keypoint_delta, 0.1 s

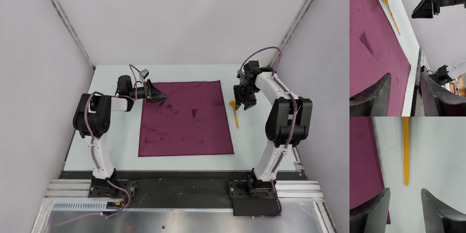R 318 757 503, -1 98 21, 100 0 1, 39. L -71 714 544, 97 8 23, 16 -92 -36, 36. Camera 855, -2 86 51, 100 2 0

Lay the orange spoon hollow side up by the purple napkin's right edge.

done
